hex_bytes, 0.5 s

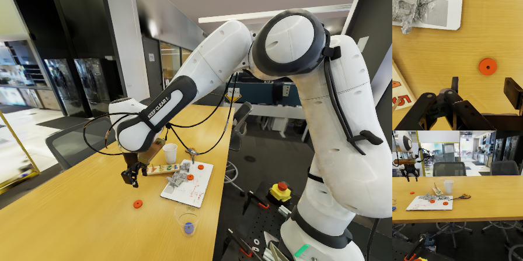R -238 443 439, 2 100 1, -24 1 -97, 58. Camera 565, 0 43 90, 100 0 0

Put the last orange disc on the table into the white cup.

7F18E69D88027FE7F74D5
